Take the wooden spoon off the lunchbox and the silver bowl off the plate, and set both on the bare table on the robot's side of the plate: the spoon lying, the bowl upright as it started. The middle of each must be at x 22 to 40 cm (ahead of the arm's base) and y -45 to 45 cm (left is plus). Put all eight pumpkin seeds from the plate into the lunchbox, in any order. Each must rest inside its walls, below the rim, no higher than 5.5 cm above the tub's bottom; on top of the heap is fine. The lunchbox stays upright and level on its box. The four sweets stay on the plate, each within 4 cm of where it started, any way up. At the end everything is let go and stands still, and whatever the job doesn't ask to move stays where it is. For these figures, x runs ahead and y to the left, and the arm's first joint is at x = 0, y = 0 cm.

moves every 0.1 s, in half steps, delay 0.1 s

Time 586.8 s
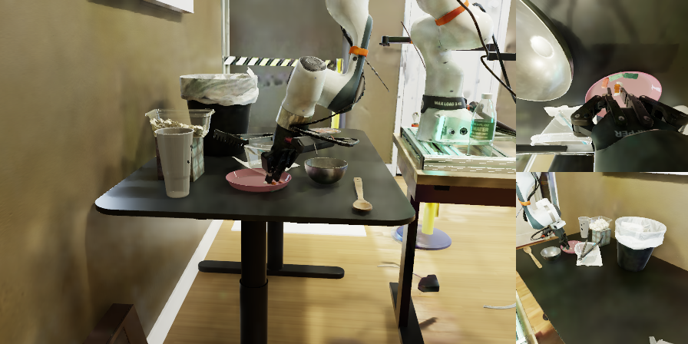C515 R511591568473593526428499431025e590441586

R490512497501500502495
R490510497501500502479
R492508499501500502482
R494506499500500500486
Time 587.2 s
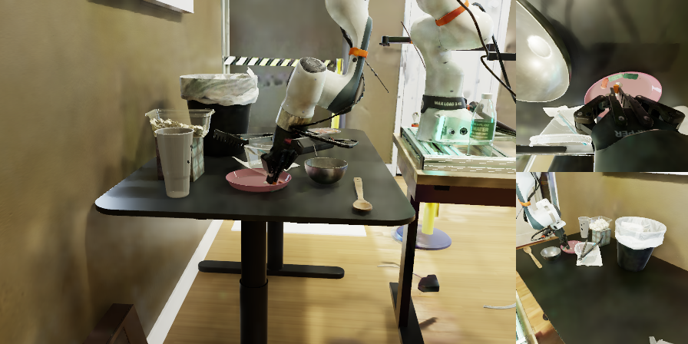C515 R511592568473592527428499431011e590442585

R497504500500500500493
R498504501500500500493
R500504500500500500493
R501504502
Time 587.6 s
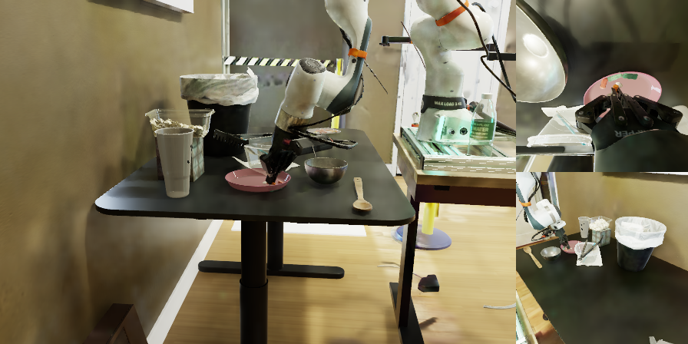C515 R510592568472592527428498431008e589442585

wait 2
R502484503
R503464508
R507466522496500498493
R511466534494500499493
R517470542493500498493
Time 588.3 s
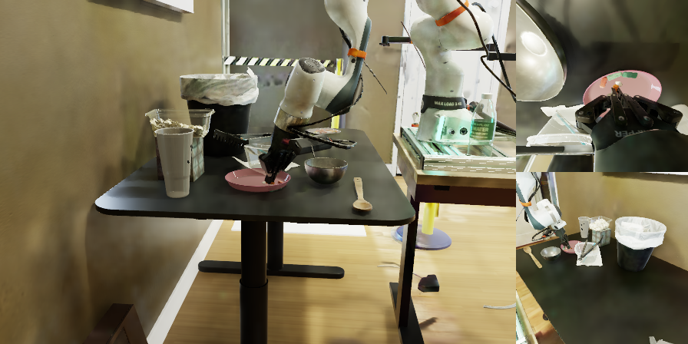C515 R509592568472592527428498431008e589442585

R520474535495498496493
R523480527495498496493
R522484519
R522488516
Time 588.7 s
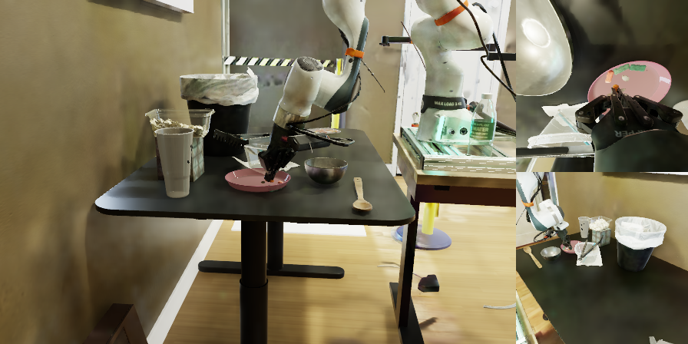C515 R509592573472593524427496432008e589441587

R521490517
R521490517
R518494514
R518500514
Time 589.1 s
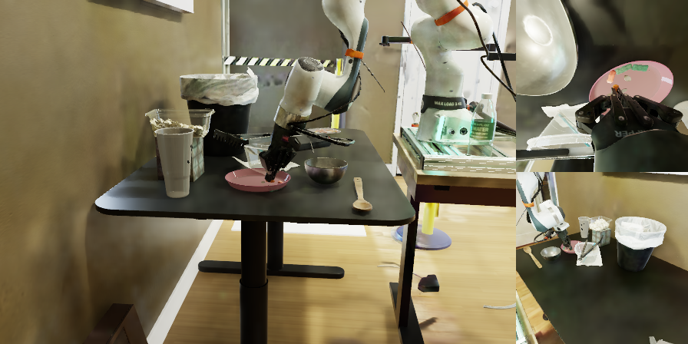C515 R509593574472593523428495431008e589441588

R520500513
R519498511
R519498511
R519498511
R519498511499500498514
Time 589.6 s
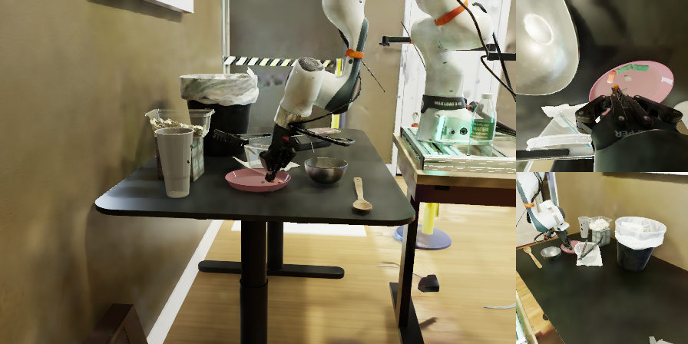C515 R510593574472593523428495431008e589441588

R519498511499500498511
R517498509500502497510
R511494504
R508494501
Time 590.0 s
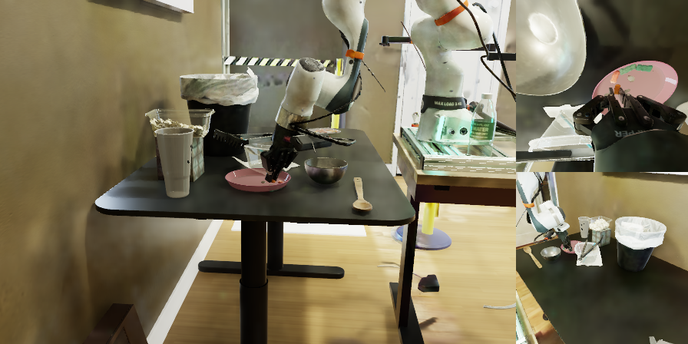C515 R511593575472593523428495431018e589441588

R507494500
R504494499
R500494497
R499494496
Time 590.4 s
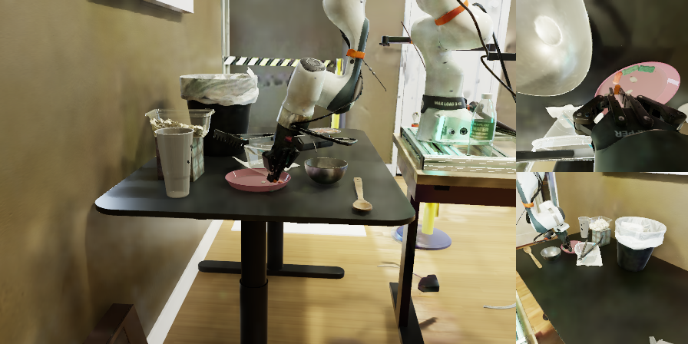C515 R512593576473593523428496431018e589441588

R498494497
R498494497
R496494498
R496496501
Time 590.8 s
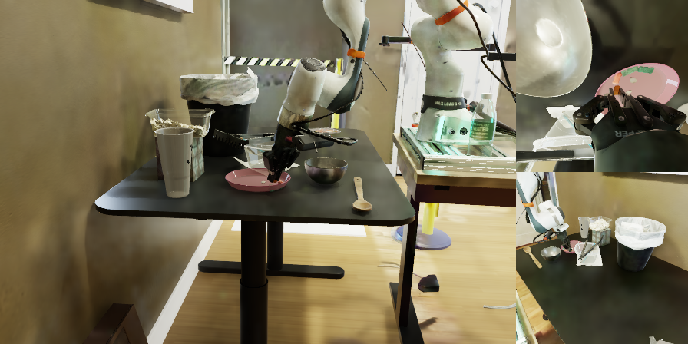C515 R512593575473593523427496431018e589440588

R496496501
hold
hold
hold
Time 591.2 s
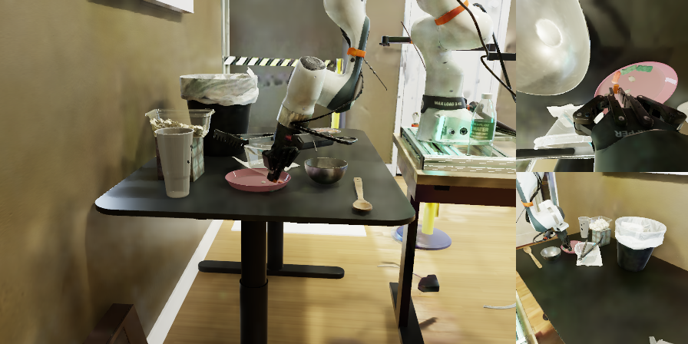C515 R512592575473593523427496432018e589440589

hold
R493490498496504498500
R491476494493510498500
R481476492490522497506
R474480489486530495506
R473490488484536495506
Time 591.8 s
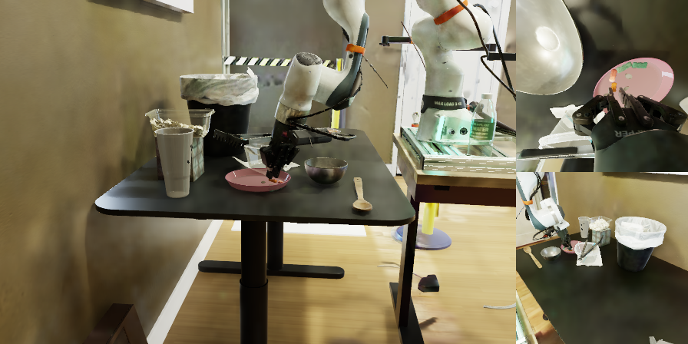C515 R511590575476595522421494439023e589439591

R472498486484540495500
R478502491489528496500
R480506490489528496500
R479508489486532495500
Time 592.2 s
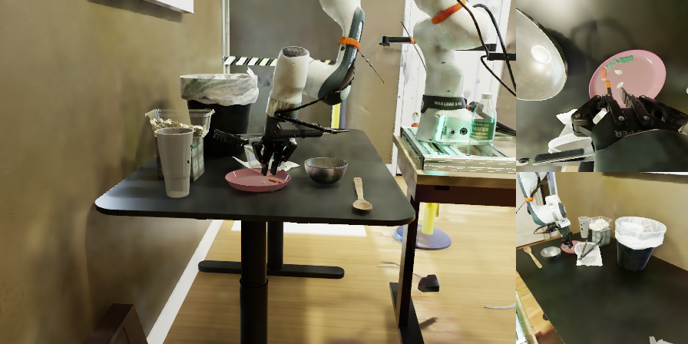C515 R509588574483597518411493455027e588438595

R479510489484540495500
R476512488482544496500
R477514490482546496505
R478516491482548496505
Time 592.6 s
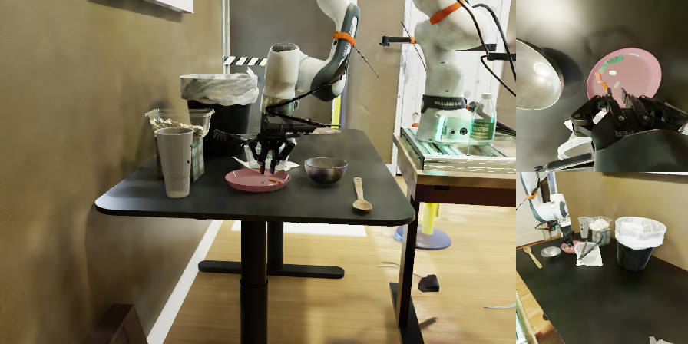C515 R508587572489599513404492473028e586438598

R480518490484548495500
R481520492484548495500
R483520491484548495500
R484520492482550496500
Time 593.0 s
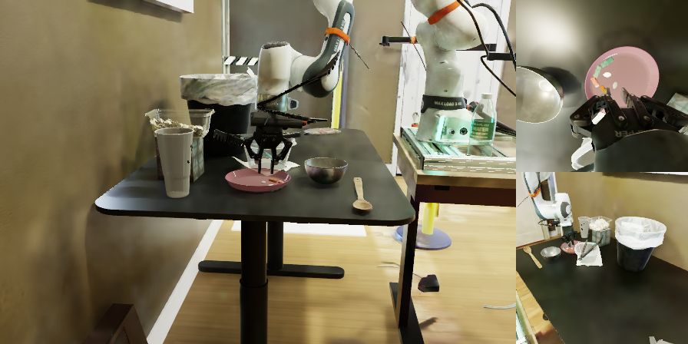C515 R507587572494600506400494497032e585439601

R484518495488536497500
R484518495492522499500
R484518495497512500500
R485518494498508501500
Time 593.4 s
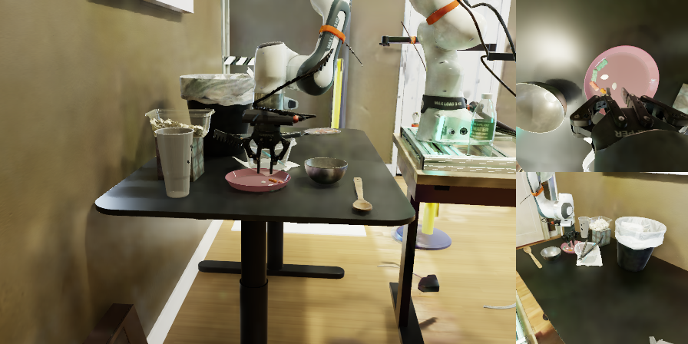C515 R506587572497600501401497513032e584439604

R485518494498506501500
R486518495
R488516497
R490512497
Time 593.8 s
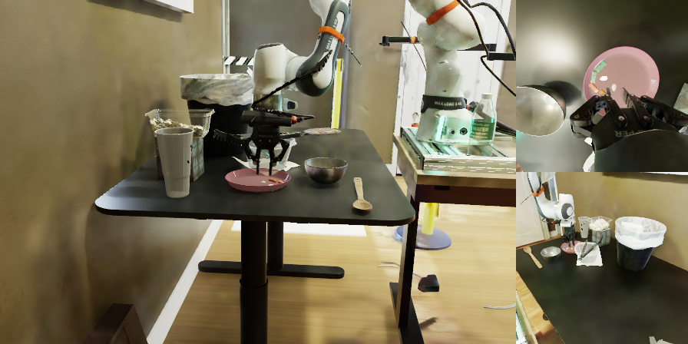C515 R506588571497600500401497515032e583440604

R492506499
R494502499
R497498500
hold
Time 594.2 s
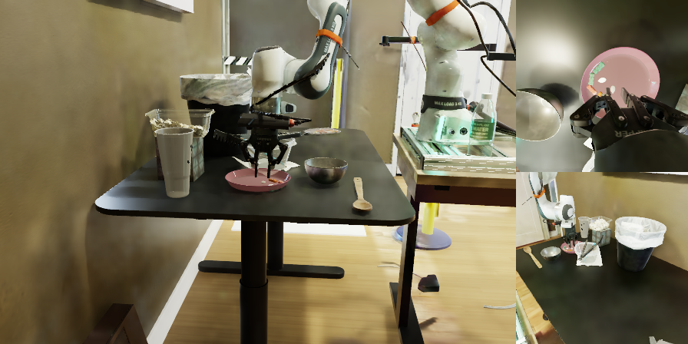C515 R505589571497600500401497516032e582442603

hold
hold
hold
R502498503
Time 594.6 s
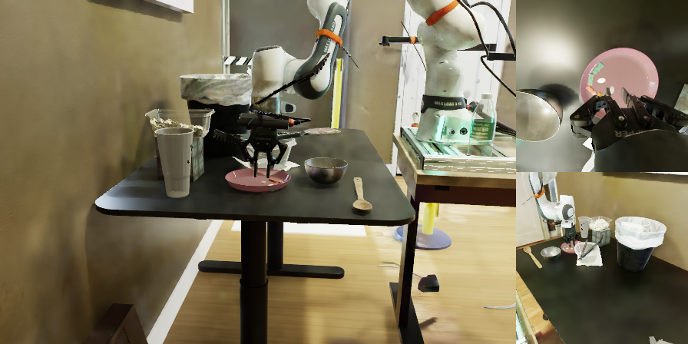C515 R504589570496600500401496516032e582442604

R502498503
R504498502
R504498502
R506506505500500497494
R509512506501500494494
R509518506
R507524502
R506526501
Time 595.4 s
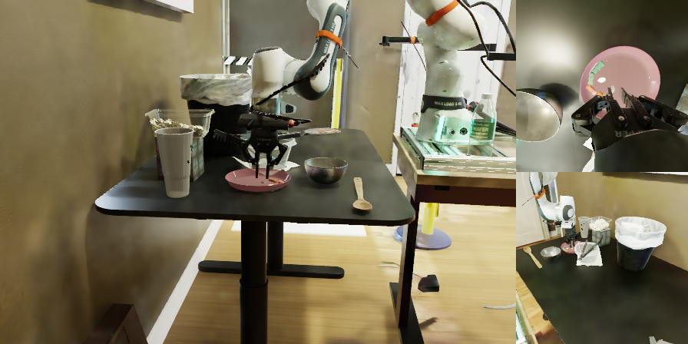C515 R505590571497600500401497516025e582442604

R502522499
R499518498
R496516498
R493512498
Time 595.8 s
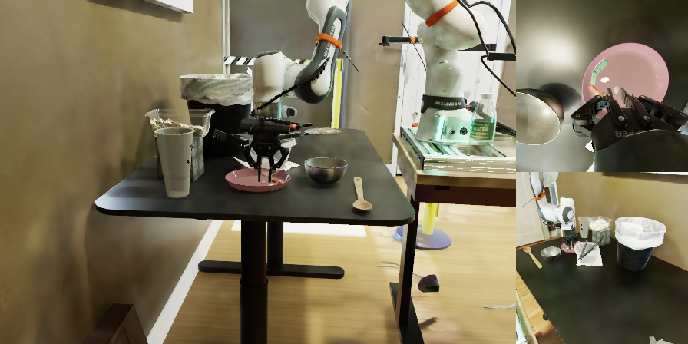C515 R506593572499600500401499516025e581444604

R493510498
R493508498
R493506498
R493506498500498500493
R493506498500498500493
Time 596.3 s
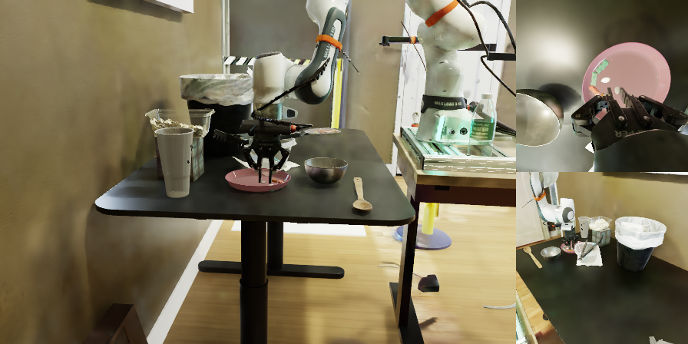C515 R507593571499600500401499516024e581444603

R493506498500498500490
R494506499500498500495
R497506500500498500484
R500506500500498500488
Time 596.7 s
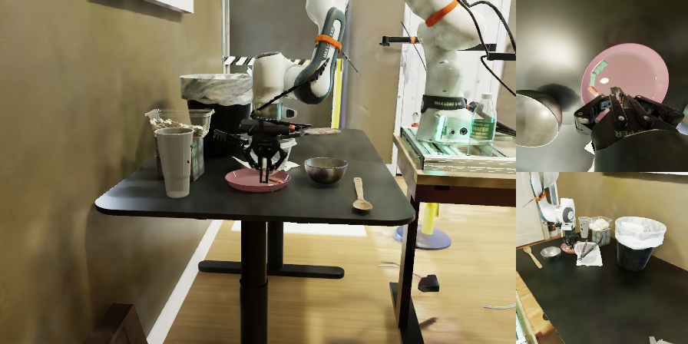C515 R506593571498600500401498516012e580444603

R500506500500498500491
R500506500500498500490
R499502498500500500490
R497500500
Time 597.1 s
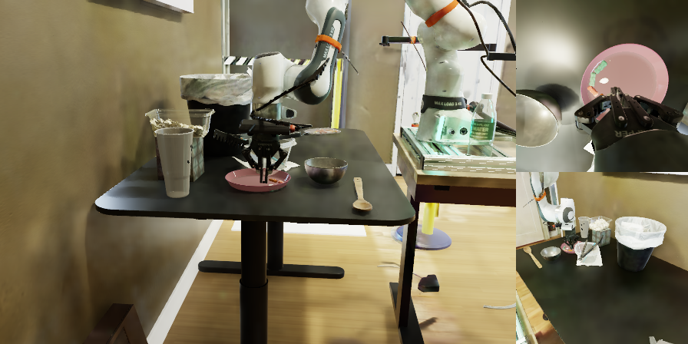C515 R506593571498600500401498516010e580444603

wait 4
R500472500
R500444500
R503398500501490502490
R506354501501482502490
R512322503503474500490
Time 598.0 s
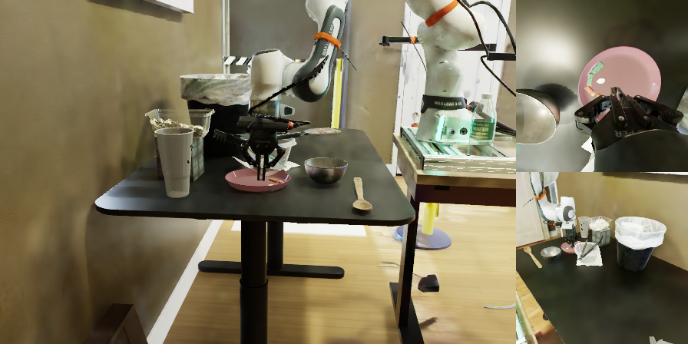C515 R503589570497600499401497514010e582442604

R523354507503480500490
R533352513504478499490
R535354516504474499490
R531342514504468499490
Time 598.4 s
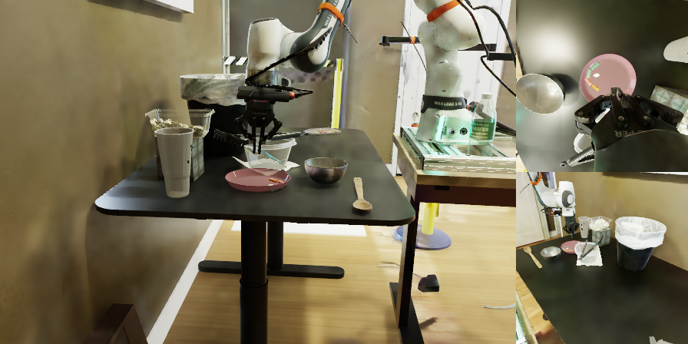C515 R501570569495600500400495502010e590432607

R509334521503468500490
R491332527504466502490
R470362533504470502490
R453394534503474500490
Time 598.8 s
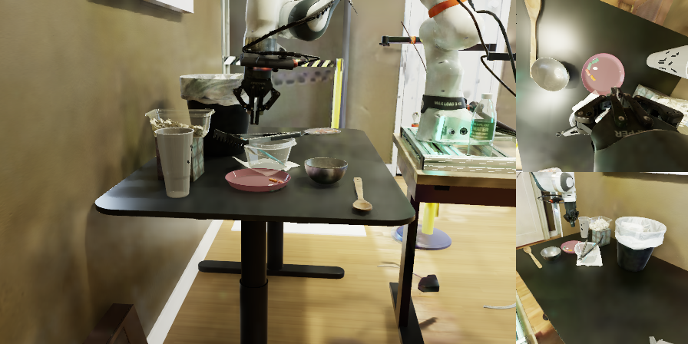C515 R498549571493600500401493485010e597424610

R443422531503476500490
R460450520502484499490
R452468516502484499490
R441478518502482499490
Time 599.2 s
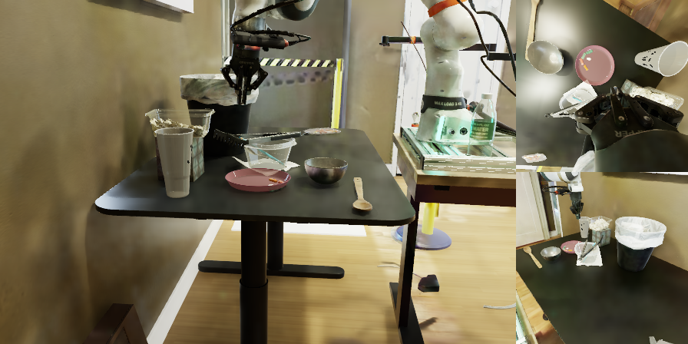C515 R489538576490600500404491474010e598424612

R426478521502480499490
R439482519502484499490
R434482523503484498490
R429484522503482498490
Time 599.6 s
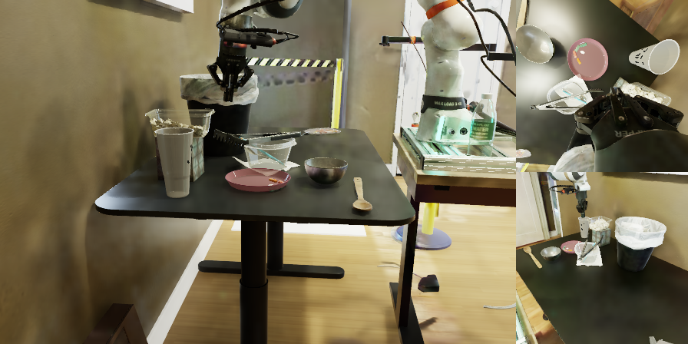C515 R479537578490599499407490465010e593428612

R417482526504480499490
R433482521503484500490
R431496525504484502490
R428508525506482501490
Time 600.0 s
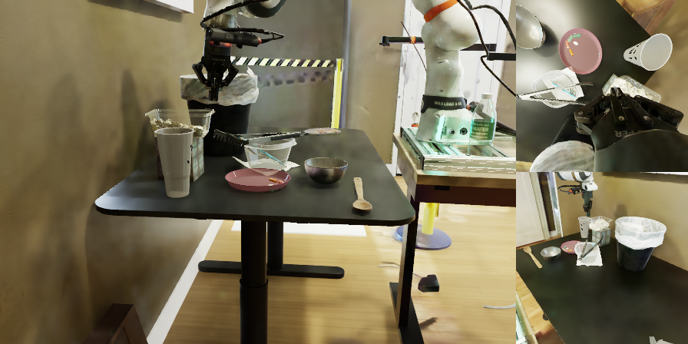C515 R469536581489599498410489457010e586435613

R422516527506480501490
R440510523506484501490
R450520520506484501490
R465522517506484501490
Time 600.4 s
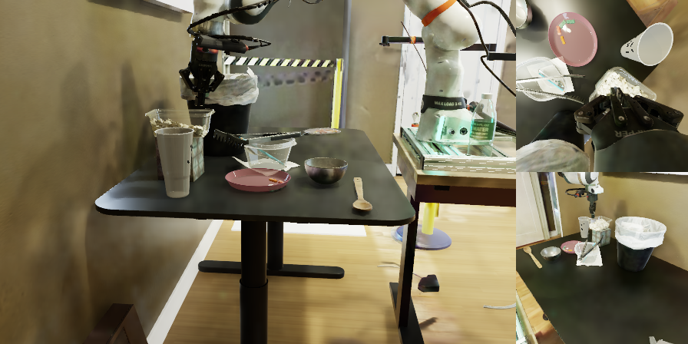C515 R459541584488599497415488449010e579443613

R473522513506484501490
R477518513506486501490
R483506511506490501490
R486502511504488502490
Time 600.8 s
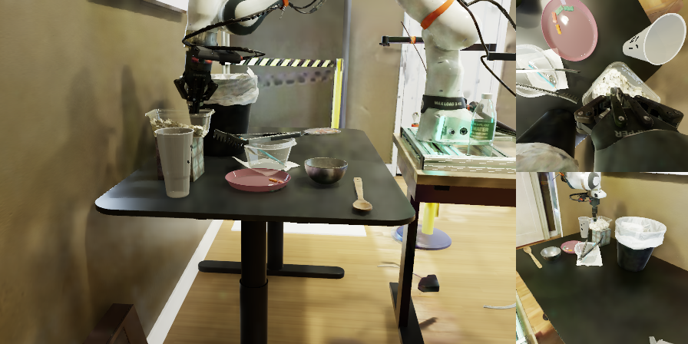C515 R455548585488599497419489443010e576450614

R489498509504486502490
R492496509504486505490
R492496506504486505490
R492496506504486505490
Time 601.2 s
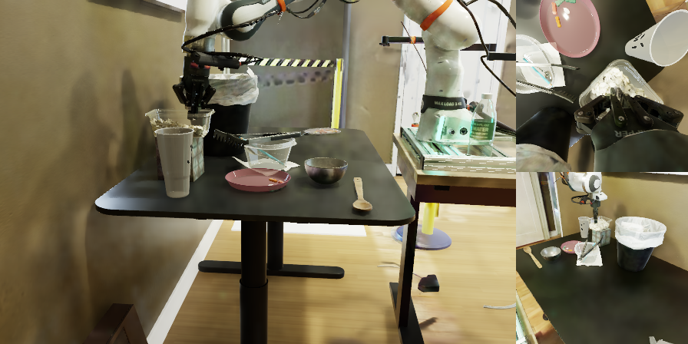C515 R454551585488599497422489438010e574452614

R494494505504480505490
R494494505505474506490
R495488506504480505514
R496484508504488505512
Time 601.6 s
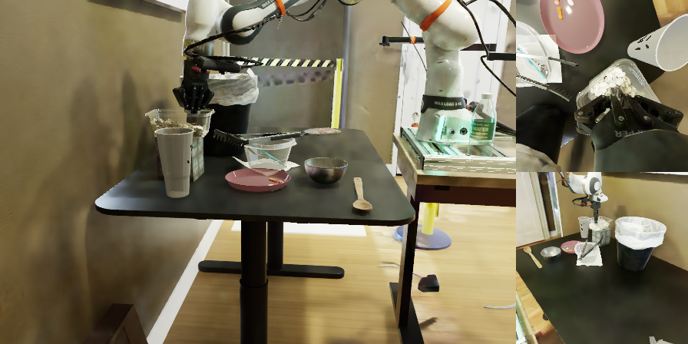C515 R453553585487599497429489430010e573454614

R498480507502494503511
R498478504
R498478504
R498478504
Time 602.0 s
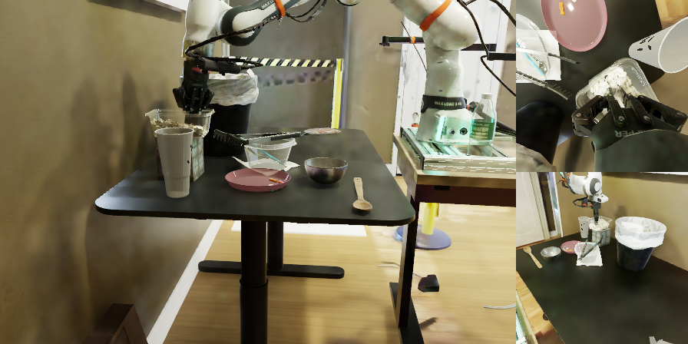C515 R453554586487599497431488428022e573454615

R499480506
R502484506
R505488504
R507492502
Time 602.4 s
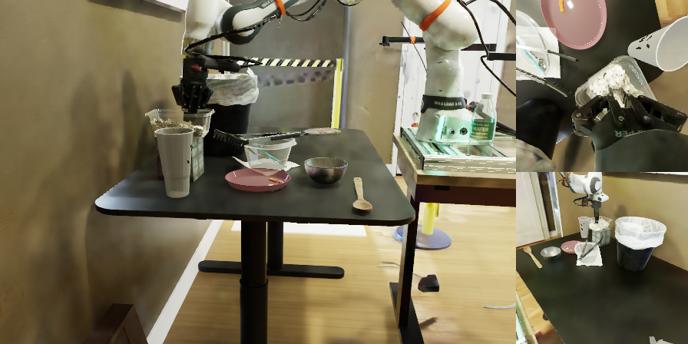C515 R452552586485599497432488427022e573454615

R508496501
R510500500
R511502501
R508502501
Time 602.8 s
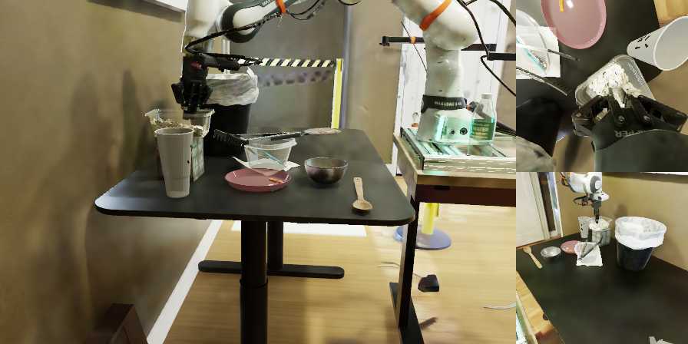C515 R452551586485599497432488427022e574453615

R507502502
R504500502
hold
hold
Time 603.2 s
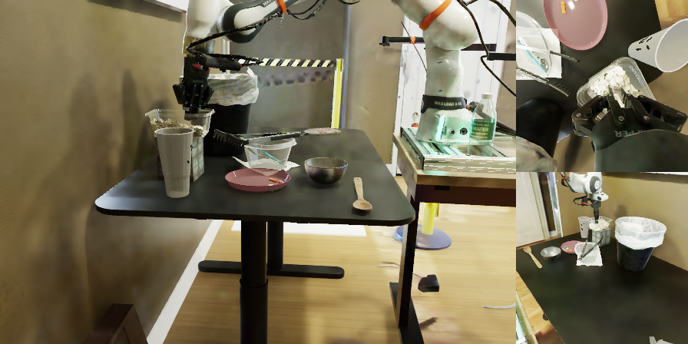C515 R453551586486599497432488427022e574452615

hold
hold
hold
R506474498502488499500
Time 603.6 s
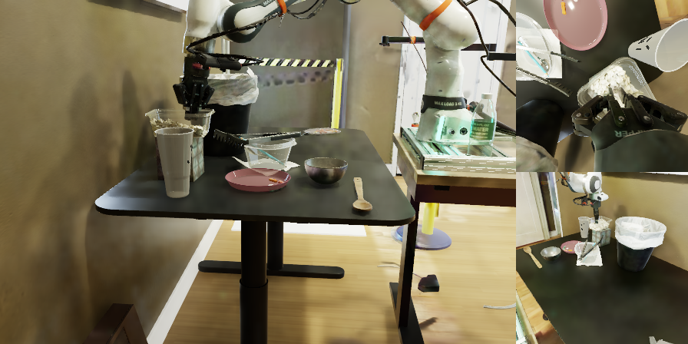C515 R453551586486599497432488428022e574452615

R512448496503478498500
R542422483505468496500
R572404473504462495500
R594424468505462494500
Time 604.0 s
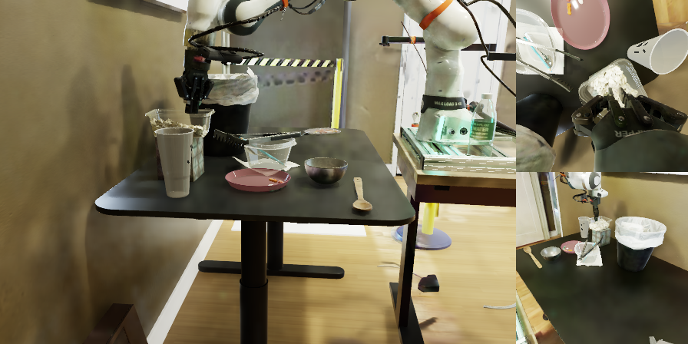C515 R455544585486599498438489422022e576448615

R609450467505464494500
R612476472505466494500
R611494473506468495506
R605502473503468498506
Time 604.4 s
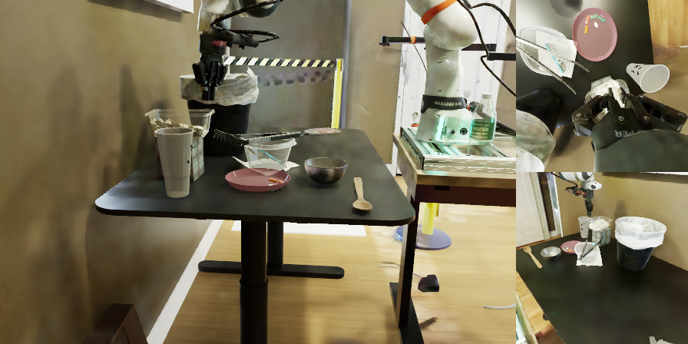C515 R468536579490599498451493413023e584436616

R598502470503470500500
R568500481501476502500
R565502480501476502500
R566506477501474502500
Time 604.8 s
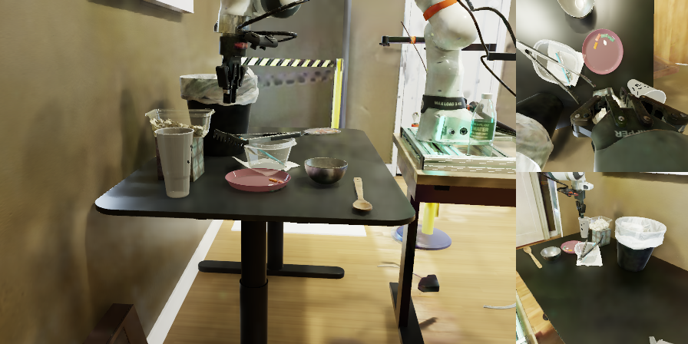C515 R483537575492600500461497408028e592428615

R573512470501472502500
R573524467501470502505
R571534468501470502505
R567540469500470503500
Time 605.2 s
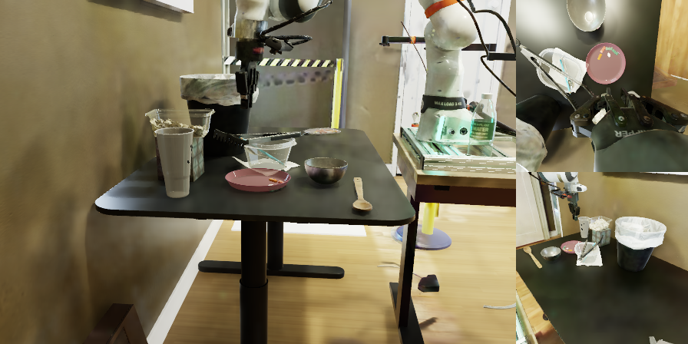C515 R495541571494600501472499404031e597424615

R554552472498470501500
R542562476498468501500
R532568476500468503500
R517578477500470503500
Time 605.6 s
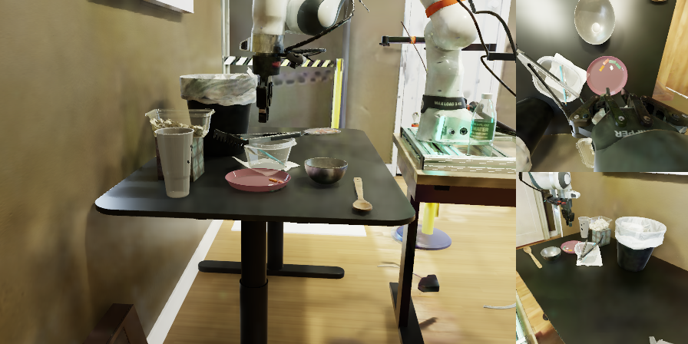C515 R506550568495600502484501401033e598423614

R505586474498470501500
R495594474500470500500
R487600477500470500500
R485602477497470500500
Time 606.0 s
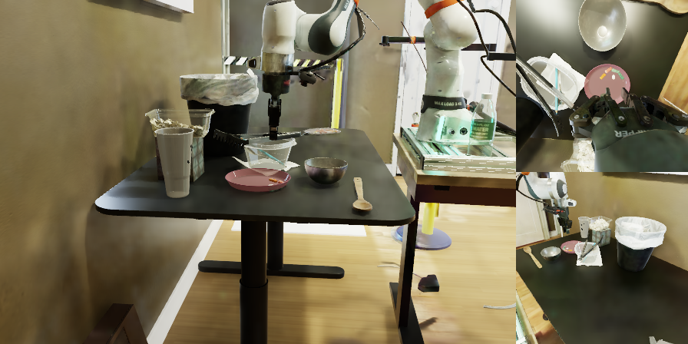C515 R512562567496600504497504400033e595426613

R482600476497470500500
R476574478498476501500
R471564479498478501500
R466554478498478501500
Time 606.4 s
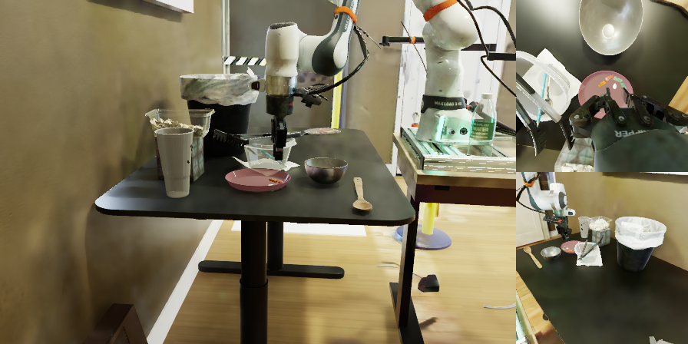C515 R515576567498600504509504400033e589432612

R463550478498478504500
R461548479498480504500
R463540481498484504500
R463534481497488502500
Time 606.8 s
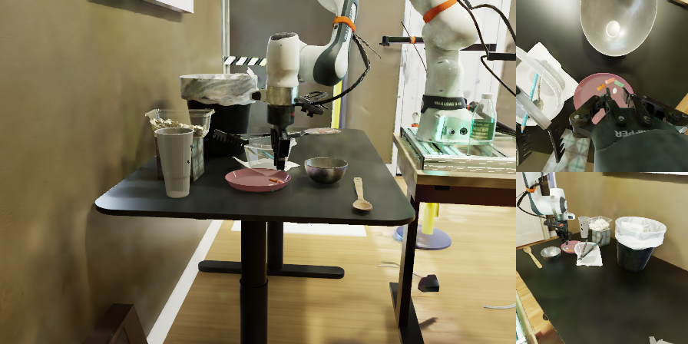C515 R516582566498600505516505401033e586435612

R460530480497490502500
R460528480498492504500
R461530482498494504500
R461528482498494504500
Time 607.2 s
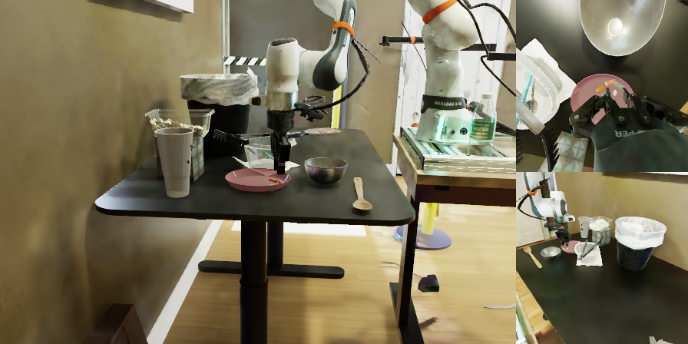C515 R516585566498600505519505402033e584437611

R461528482496496505500
R461526482496496505500
R462522484496496505500
R462518484
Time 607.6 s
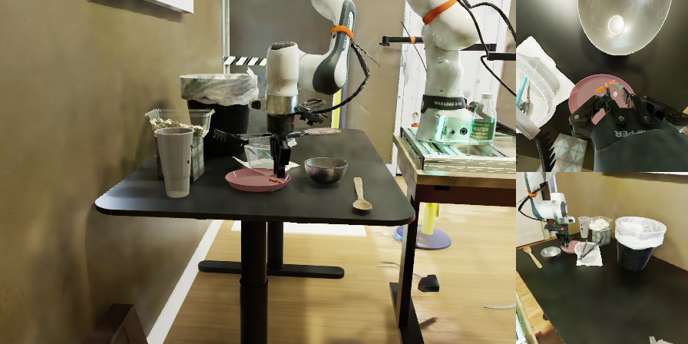C515 R516587566498600504520505402033e583439611

R462514484
R462512484
R464512482
R464512482
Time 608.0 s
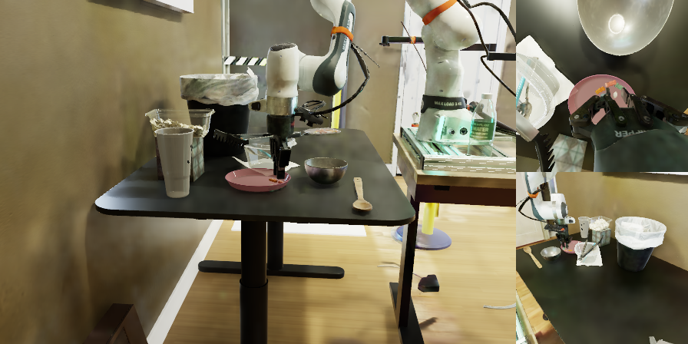C515 R516588566498600504520505402033e582439611

R468510484
R474508489
R482504493
R492500499
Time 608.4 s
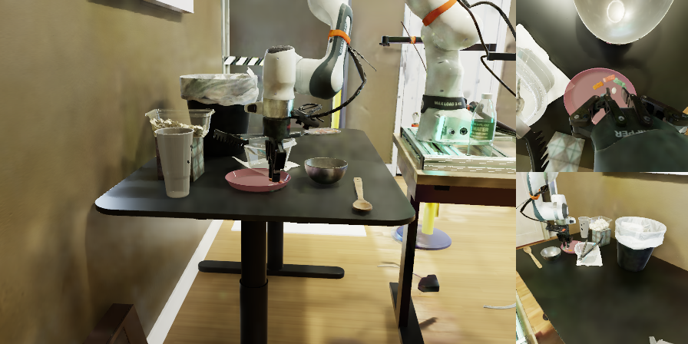C515 R512590564496600503521504402033e581442609

R498496501
R501496502
R504496502
R504496502
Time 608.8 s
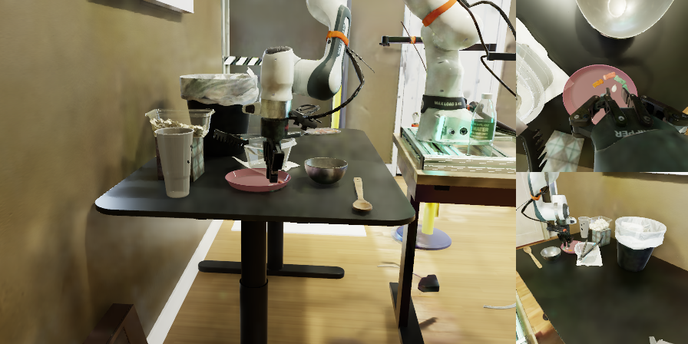C515 R511590564496600503521504402033e580443609

R504496502
R504496502
R504496502
R504496502
R504496502
R504496502
R502500503499508498492
R501506502496516498492
R501514502496516498500
R501520502497514500500
R502526499497510500500
